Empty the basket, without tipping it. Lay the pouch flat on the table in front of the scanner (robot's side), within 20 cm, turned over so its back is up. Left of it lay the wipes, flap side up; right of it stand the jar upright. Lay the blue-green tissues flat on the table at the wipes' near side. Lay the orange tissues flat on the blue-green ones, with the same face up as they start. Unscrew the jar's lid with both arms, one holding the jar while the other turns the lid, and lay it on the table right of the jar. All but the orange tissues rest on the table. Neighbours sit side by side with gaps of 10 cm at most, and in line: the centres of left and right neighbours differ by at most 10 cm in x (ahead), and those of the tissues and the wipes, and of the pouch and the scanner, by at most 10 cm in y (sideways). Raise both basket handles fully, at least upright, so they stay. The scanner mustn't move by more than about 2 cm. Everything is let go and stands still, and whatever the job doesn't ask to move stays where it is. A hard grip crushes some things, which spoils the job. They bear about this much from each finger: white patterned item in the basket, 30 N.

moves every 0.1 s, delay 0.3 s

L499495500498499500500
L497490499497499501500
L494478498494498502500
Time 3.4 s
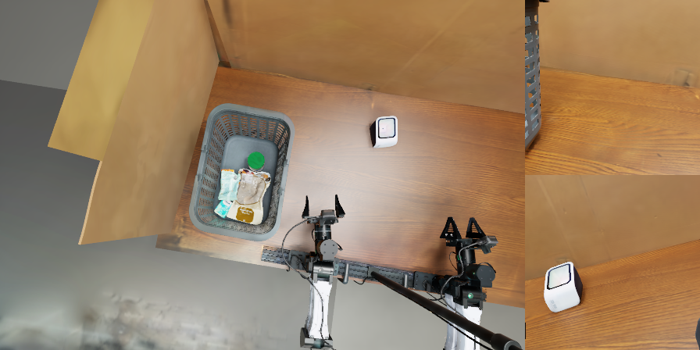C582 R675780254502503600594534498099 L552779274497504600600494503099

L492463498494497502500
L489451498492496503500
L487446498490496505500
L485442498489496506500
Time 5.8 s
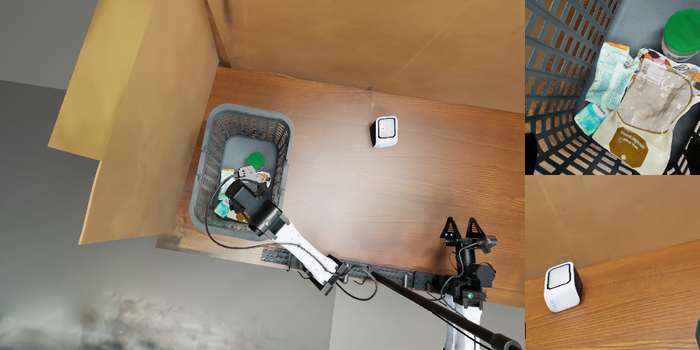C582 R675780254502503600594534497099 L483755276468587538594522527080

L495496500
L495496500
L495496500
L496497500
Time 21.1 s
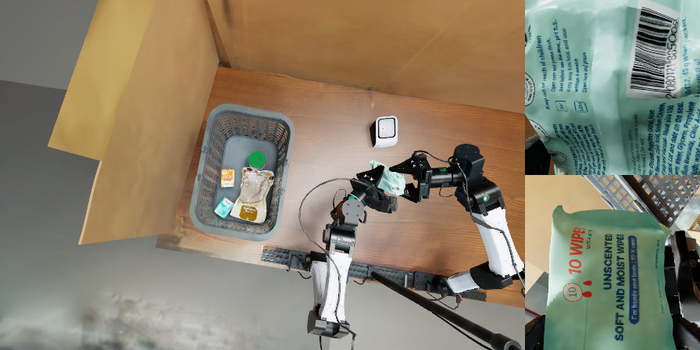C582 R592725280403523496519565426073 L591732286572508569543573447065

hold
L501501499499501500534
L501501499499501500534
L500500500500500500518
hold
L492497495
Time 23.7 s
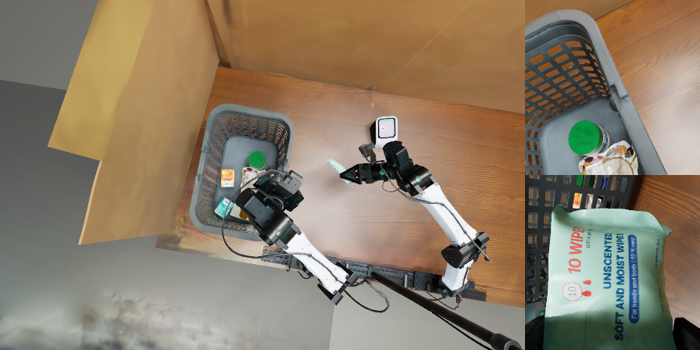C582 R570778292419559501558579522073 L512743286523564573585524453099

R485573523546478474500 L458565485471486498500
R491561518539481477500 L468577481467486496500
R497551513534483479500 L475586478465485494500
R502542506521489484500 L482591478464485494500
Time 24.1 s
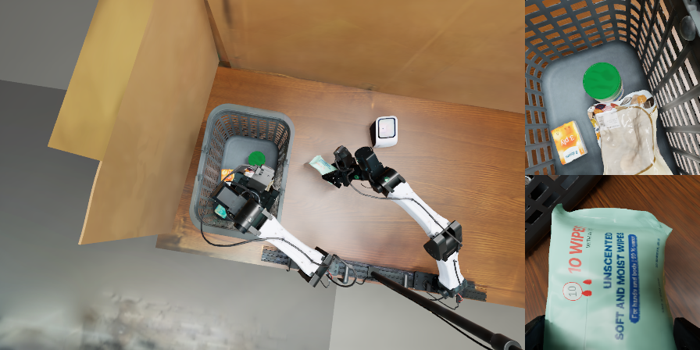C582 R562804300432571517560541569073 L494756285514580559591513461099

R506542500511494488500 L486590478465486494500
R506540496503498492500 L494579482468488495500
R506537494500499494500 L497570485472489496500
R504529493498500495500 L500552489480492499500
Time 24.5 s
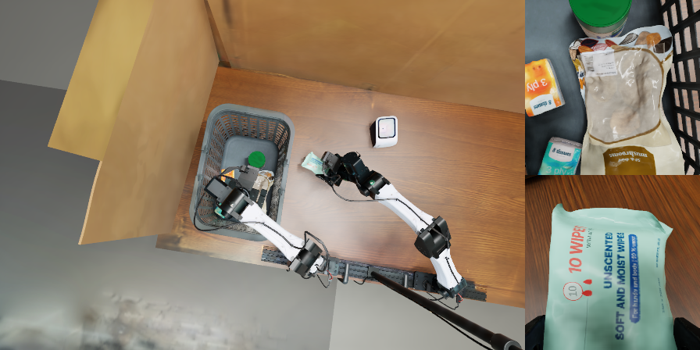C582 R559816305439573531550505586073 L486781280514594532596495472099

R503521493498500496500 L502540491486494500500
R502517493498500497500 L503525492491496500500
R502515493498500497500 L503517494494497499500
R502516492498500497500 L503513495495498499500
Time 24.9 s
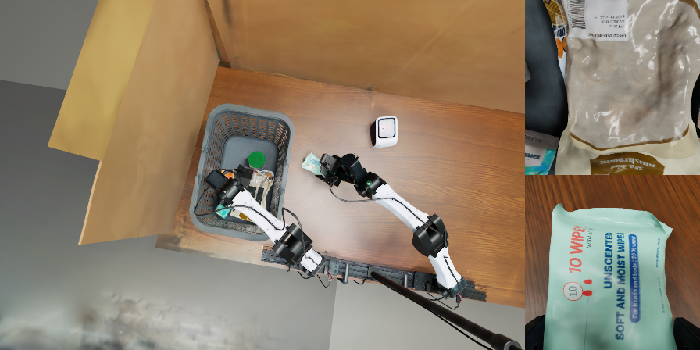C582 R559822305441574533549501587073 L484800277516598510597486482099

R502516493498500497500 L504512495496499499500
R501513493498500498500 L504512495496499498500
R501509496 L505512495496500498500
R501504498 L503509497496500499500
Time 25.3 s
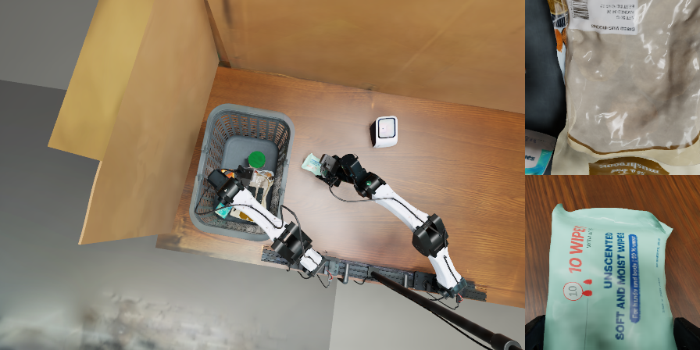C582 R560823305441574532549501587073 L484802277515599508598487485099

L502506498
L501503499
hold
hold
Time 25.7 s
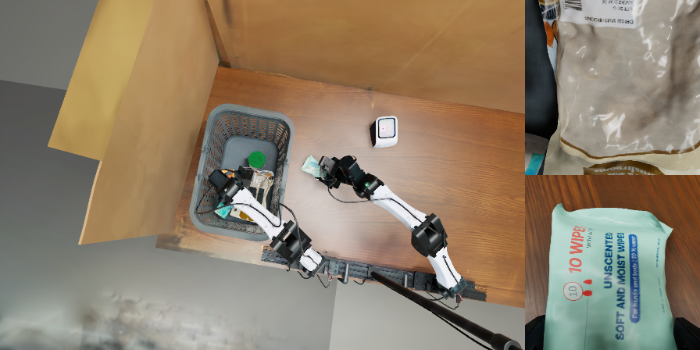C582 R560826303442576531549501587073 L485805276516599504598485485099

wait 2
L501506501
L502513502
R500500500500500500520 L504520501500499499500
R500500500500500500520 L506524501
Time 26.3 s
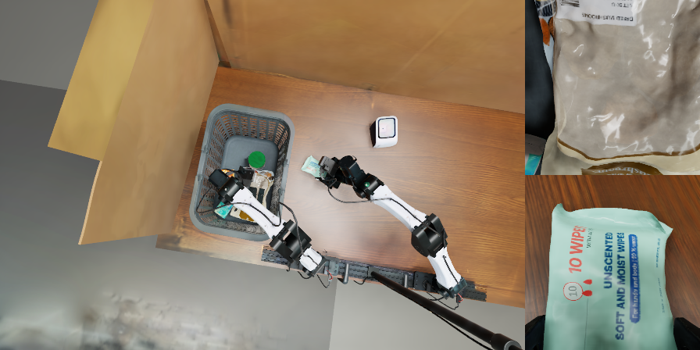C582 R560826303442576531549501587073 L485805275516599503598485486099

R500499500500500500511 L506523500
L505519501
R502494499 L504514501
R503489498 L503512501
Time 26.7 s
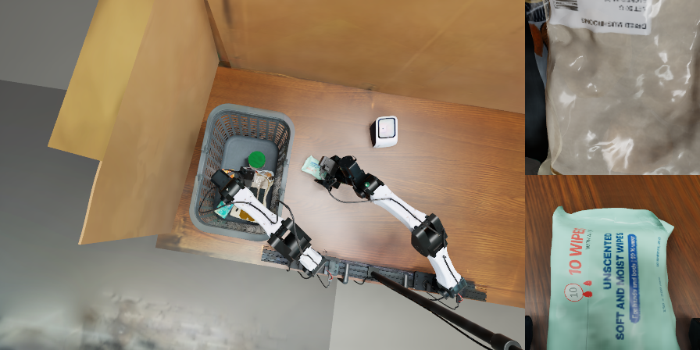C582 R560826303442576531549501587091 L486812276515599504598486486099

R507479497 L502511501
R509468496 L502510501
R512456495 L502506501
R512443497503500502500 L502503501
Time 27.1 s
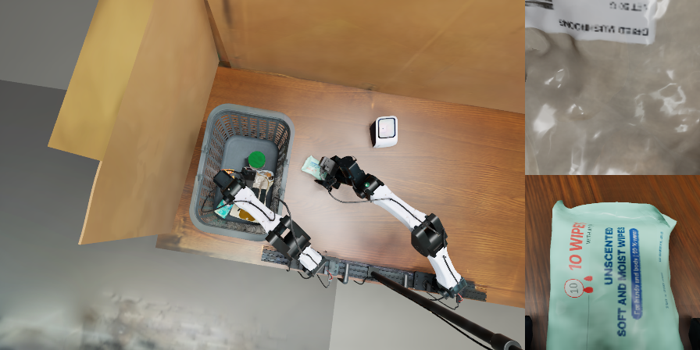C582 R560827303443576530549502587091 L487817276516599503598485486099

R509440501505500503500 L502502501
R506442503506500504500 L502502501
R505457504505500504500 L502502501
R505471504503500502500 L502502500
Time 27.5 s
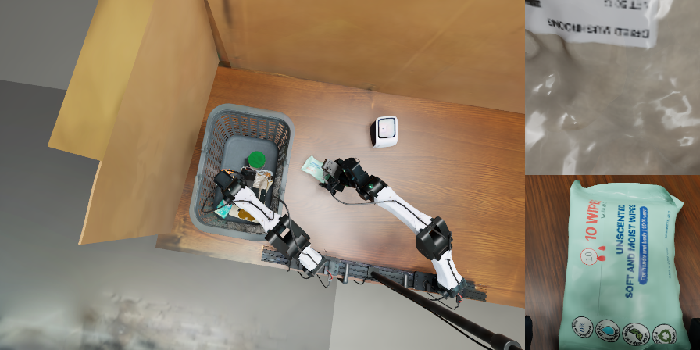C582 R564823299445579527549503587092 L487818276515599504598485486099

R505477504503500502500 L502502501500500499495
R503477505503500502500 L501502500500500499495
R502476505504500503500 L501502500500500499493
R502476505504500503500 L501502500500500499495
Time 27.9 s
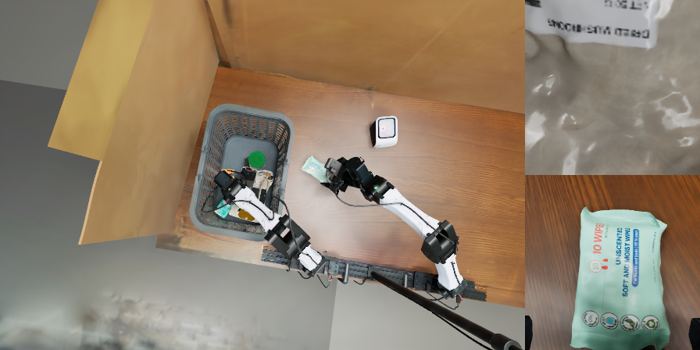C582 R565816298445578529549503587092 L487819276515599504598485487098

R502477505504500503500 L501502500500500499495
R500481504503499502500 L501502500500500500506
R499490501 L501502500
R499498500 L501502500
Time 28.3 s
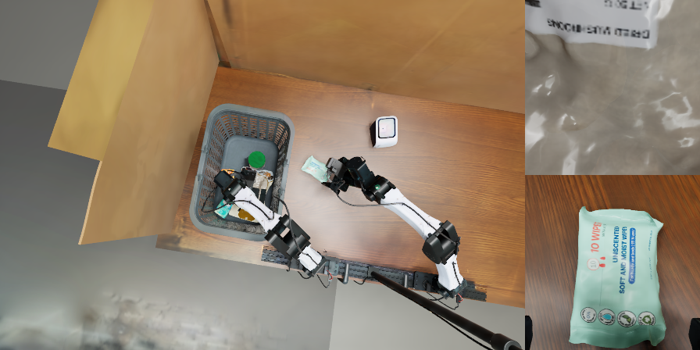C582 R565815299445578529549503587092 L487819276515599504598485487097

R498500500 L501502500
R498500500 L501501500
L501502500
R498499500 L501502500
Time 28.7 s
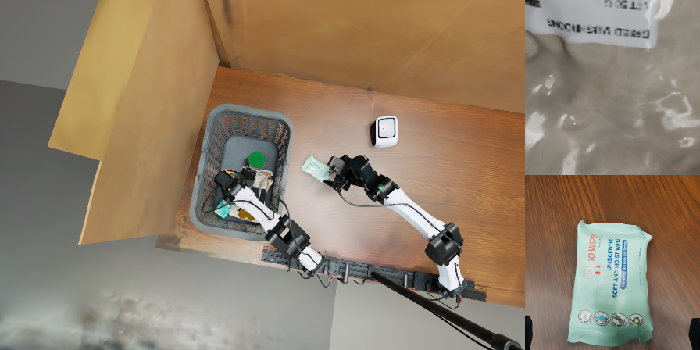C582 R566810300443576531549501587092 L487819276515599504598485487097

R498499501 L501501500
R498499501
L501502500
R500502500
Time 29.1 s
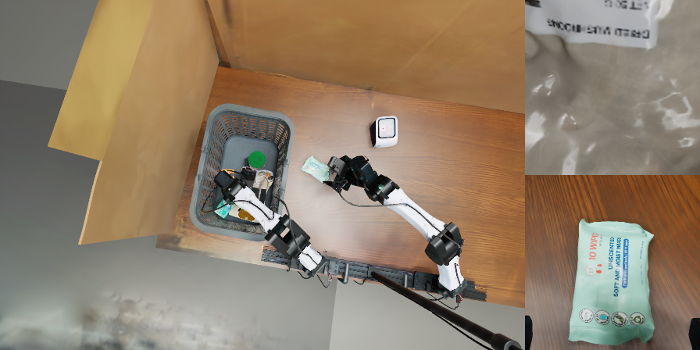C582 R566810300443576531549501587092 L487819276515599504598485487097

R500503500 L501501500
R500503500
R500503500 L499490503501500500500
R500504499 L497479506502500502500
R500504499 L495469508503500502500
R500504499 L493459510504500504500
R500504499 L490455511506501506500
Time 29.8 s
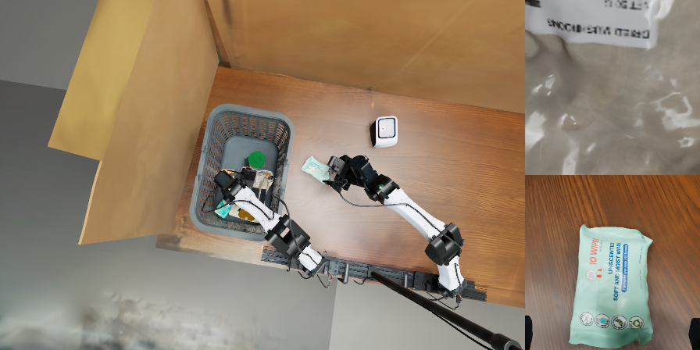C582 R565809300443576531548501587092 L487818276516599503598485487097

R500504499 L491453509508501507500
R500503500 L491450508509502508500
R501504500 L491446508511503510500
R501504500 L490443508512503511500
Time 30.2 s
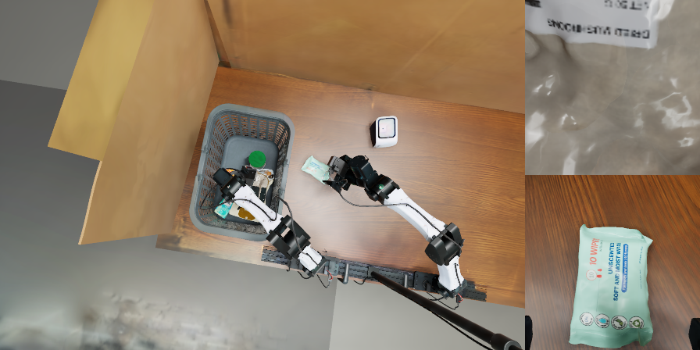C582 R565809300443576531548501587092 L488814277517598502598483487097

R500503499 L491443506512504511500
R500503499 L490442506512504511500
R501503500 L490441505512505511500
R501503500 L488433507514505513500
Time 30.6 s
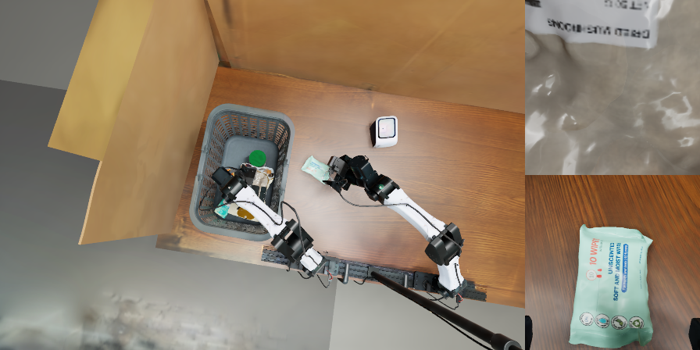C582 R565809300443576531548501587092 L487805278514599505598486485097

R500503500 L487427508515506515500
R502500503504498500500 L486416511518507518500
R504496507510495500500 L486408513519508520500
R510489514520490500500 L491401514521509521500
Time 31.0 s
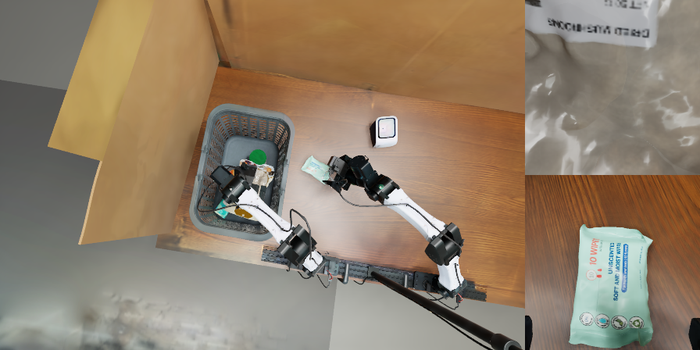C582 R565809300443576531548501587092 L485795280509599511598493481097

R517483518528485499500 L495398514521510522500
R523466523540480500500 L508405512519512522500
R525448526550475501500 L520413512517515521500
R526439522556472500495 L540425511512518519500
